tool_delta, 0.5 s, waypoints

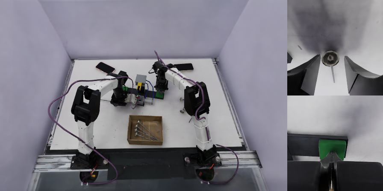R 109 884 585, 2 97 26, 99 2 -15, 0. L -174 903 519, 7 100 -4, -25 -2 -97, 49. Camera 926, 0 85 53, 100 0 0

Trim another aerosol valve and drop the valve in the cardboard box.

R497500511499499500500 L500498502501500497501
